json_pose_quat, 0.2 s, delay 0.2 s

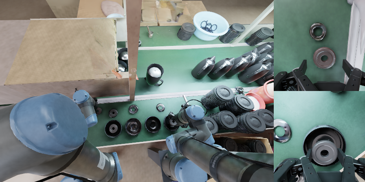R 253 -330 60, 0 1 -100, -71 -71 -1, 62. L 397 241 31, 0 0 -100, 100 0 0, 83. Camera 162 -2 896, 40 -9 -91, -10 -99 5
{"right": {"position": [0.253, -0.330, 0.060], "rotation": [0.003, -0.924, 0.383, 0.001], "gripper": 0.062}, "left": {"position": [0.397, 0.241, 0.031], "rotation": [0.002, -0.707, -0.707, -0.001], "gripper": 0.083}}

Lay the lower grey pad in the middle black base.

{"right": {"position": [0.251, -0.330, 0.045], "gripper": 0.021}, "left": {"position": [0.399, 0.243, 0.011], "gripper": 0.084}}
